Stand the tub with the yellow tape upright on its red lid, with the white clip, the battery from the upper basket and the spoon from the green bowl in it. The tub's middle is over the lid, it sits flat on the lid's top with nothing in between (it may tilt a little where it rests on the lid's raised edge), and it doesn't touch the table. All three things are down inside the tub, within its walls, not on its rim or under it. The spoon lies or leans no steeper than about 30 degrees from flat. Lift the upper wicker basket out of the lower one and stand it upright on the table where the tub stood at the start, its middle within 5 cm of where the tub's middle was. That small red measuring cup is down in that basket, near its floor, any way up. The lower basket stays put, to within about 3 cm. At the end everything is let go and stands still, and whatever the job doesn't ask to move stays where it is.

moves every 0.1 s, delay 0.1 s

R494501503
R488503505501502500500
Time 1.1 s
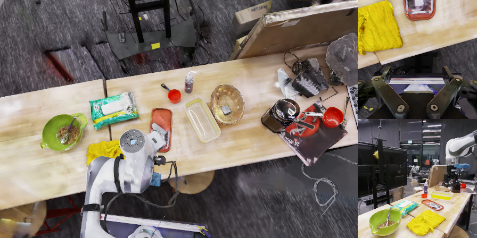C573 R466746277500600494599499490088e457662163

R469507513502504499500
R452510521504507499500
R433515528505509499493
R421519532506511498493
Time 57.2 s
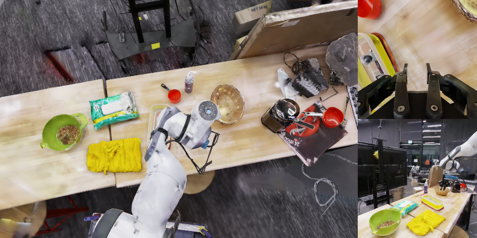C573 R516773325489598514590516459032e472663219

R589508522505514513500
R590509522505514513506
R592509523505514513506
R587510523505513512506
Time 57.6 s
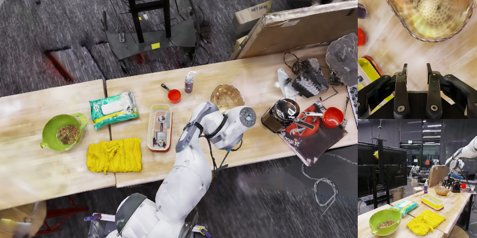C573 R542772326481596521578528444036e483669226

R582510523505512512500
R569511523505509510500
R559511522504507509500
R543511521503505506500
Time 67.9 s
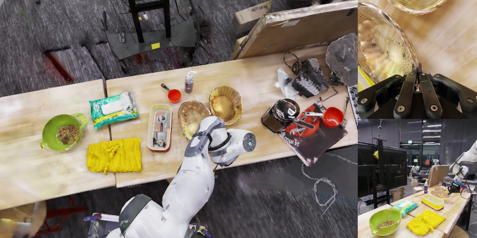C573 R532788316468590528570543443004e483668223

R499501499
R499501499
R499501499499500501520
R499501499499500501520
R499501499499500501519
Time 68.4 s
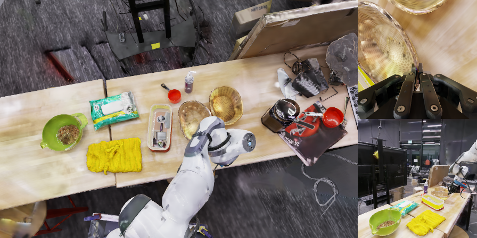C573 R531789316468590528570543442010e483668223

R502498501500500500509
R506490500
R509484498
R514467493
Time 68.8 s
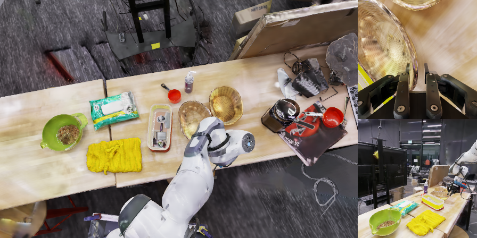C573 R531789315467591527570543442024e483667223

R518450488
R523430481
R527417476
R521416476
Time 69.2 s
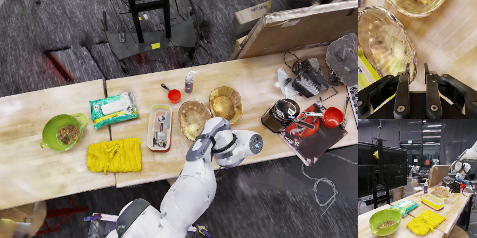C573 R537778313468590529570543443024e481665219

R513422478
R490440488494511501500
R471456497491520502500
R445475509488528503505
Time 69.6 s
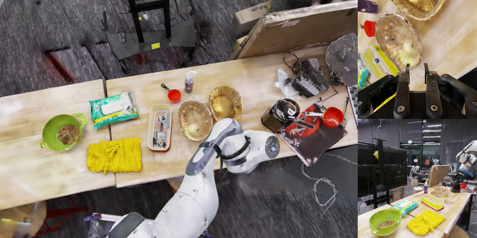C573 R540756309468590530567544440024e477661210

R425488516487532502505
R414497522487535501507
R410500523487537500500
R416503528487539500506
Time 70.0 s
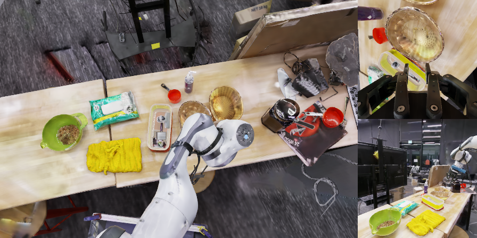C573 R519752316473592528543538418031e469659205

R424506533487541500500
R437512546486543501506
R448517558486544501500
R464524572487544502507
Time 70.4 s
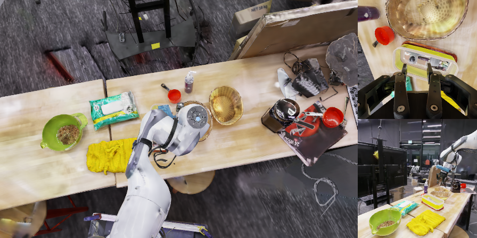C573 R493754327483595524506526404038e463658205

R476530586487543502500
R488535596488541503505
R496538601488540503500
R500538598488537503505
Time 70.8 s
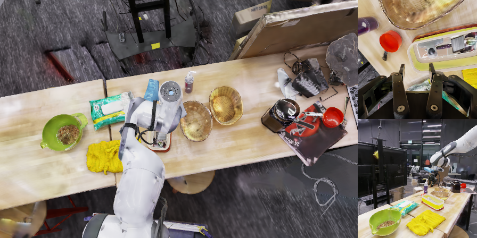C573 R482761347490598519466514407044e466664222

R503536593488535503500
R505529581489530502500
R506523570491526501500
R507516553493519500500
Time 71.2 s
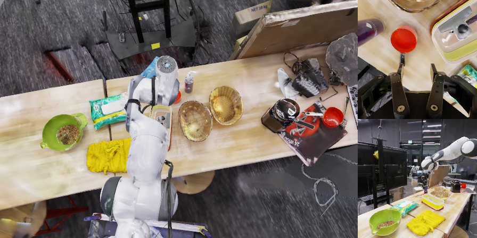C573 R479771370491599512438504422049e469679245

R507510539495514499500
R508505525496509499500
R509502514497506499500
R510500507498505499500
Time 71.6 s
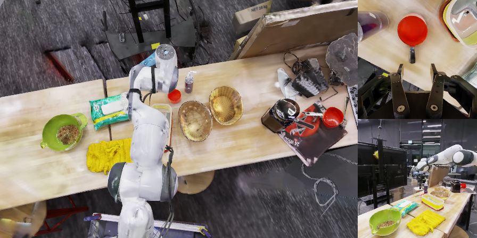C573 R479775381492599509429500429049e469690256

R510499503498504499500
R509500501497503499500
R508500500497503499500
R506501501498503499500
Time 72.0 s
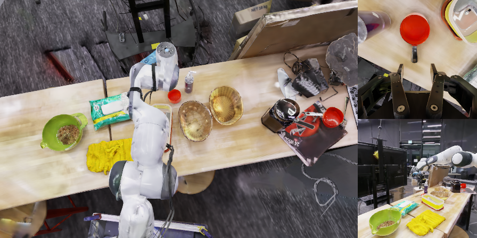C573 R480774382492599508428500431049e469692258

R505502501
R503502501
hold
hold
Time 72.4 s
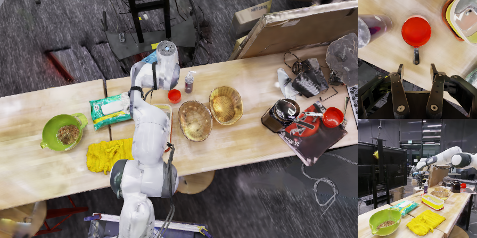C573 R481775382493600507426500432049e470694259

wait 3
R499500498
R499500498
R499500498
R499500498
R499500498
R499500498
R499500498
R499500498
R499500498
R499499498
hold
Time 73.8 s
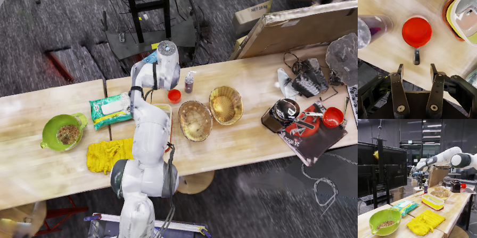C573 R481775382493600507426500433049e470694259

R500498499
R500498499
hold
hold
hold
